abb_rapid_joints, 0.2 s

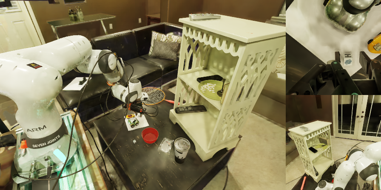R joints 40 91 -8 -69 23 164 -14, 534 338 23, 7 5 -100, -54 84 0, 35. Camera 114 -496 895, 40 71 -58, 86 -51 -4
MoveAbsJ [39.6,90.8,-8.0,-69.4,22.6,164.0,-13.5], vmax, fine, tool0;
g_MoveTo 34.9;

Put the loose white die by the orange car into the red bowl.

MoveAbsJ [39.6,92.0,-8.6,-67.2,22.6,162.8,-12.6], vmax, fine, tool0;
g_MoveTo 35.0;
